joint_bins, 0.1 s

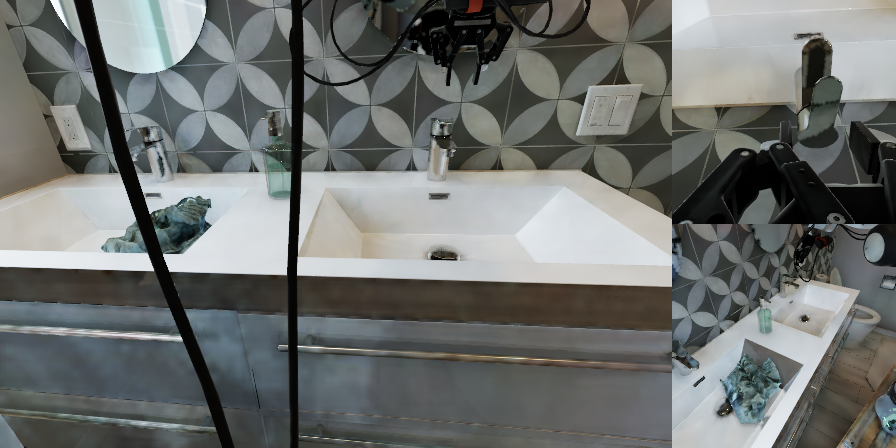R joints -9 30 -16 -71 22 117 -41, 756 -228 238, 35 7 -93, -22 97 -1, 48. Camera 14 -273 272, 82 37 -44, 39 -92 -4

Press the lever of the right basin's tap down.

128 128 128 127 128 129 128 255
